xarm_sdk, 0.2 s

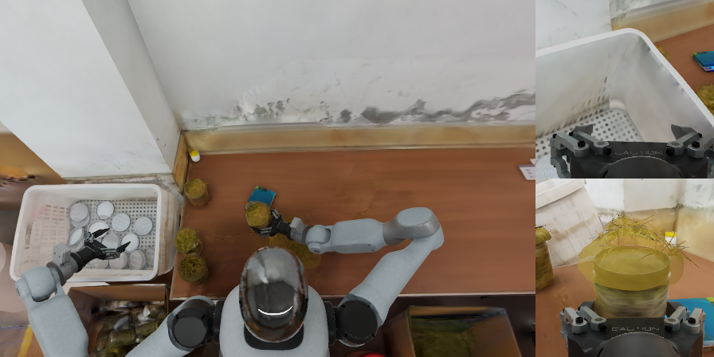R 430 82 78, 44 83 -35, 88 -47 0, 84. L 305 569 197, 73 -38 -58, -49 -87 -4, 101. Camera -104 -5 1273, 52 3 -85, 2 -100 -2
right.set_servo_cartesian([430.1, 82.2, 77.7, -179.8, -69.8, 61.5])
right.set_gripper_position(711)
left.set_servo_cartesian([304.8, 569.4, 197.1, -175.6, -54.7, -32.8])
left.set_gripper_position(850)

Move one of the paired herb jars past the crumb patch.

right.set_servo_cartesian([432.2, 48.1, 78.0, -179.7, -69.8, 59.4])
right.set_gripper_position(365)
